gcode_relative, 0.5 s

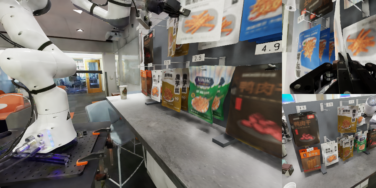R 576 -50 518, 76 -45 -47, 50 86 0, 7. Camera 316 -531 291, 13 97 -19, 99 -14 -3

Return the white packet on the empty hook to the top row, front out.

G91 G1 X16.4 Y4.8 Z-1.3 A0.0 B0.0 C0.0 S7.0
